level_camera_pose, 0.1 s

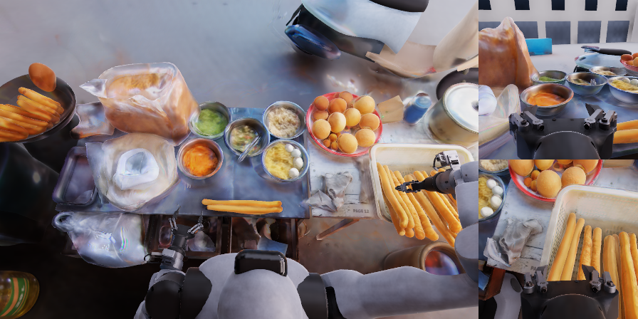R 615 963 352, -6 96 27, 99 2 17, 65. L -193 1086 303, 19 24 95, 98 0 -20, 90. Camera 1264, 0 90 44, 100 0 0
R654741338494596527599502517065 L452771326519524595598500480090

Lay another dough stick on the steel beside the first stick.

R653746339496598520600503506064
